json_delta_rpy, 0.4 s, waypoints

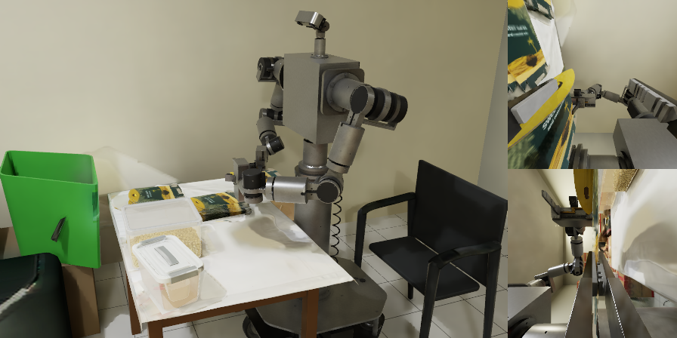R 212 -89 176, 42 91 -1, -1 -1 -100, 2. L 348 1 238, -9 -100 -1, 0 -1 100, 78. Camera 905 1739 908, -32 -88 -34, -94 34 0

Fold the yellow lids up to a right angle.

{"right": {"position": {"x": 0.0, "y": 0.0, "z": -0.1}, "grip": 0.00}, "left": {"position": {"x": 15.9, "y": 3.9, "z": -15.0}, "rotation": {"roll": -0.2, "pitch": 0.0, "yaw": 0.0}, "grip": 0.99}}
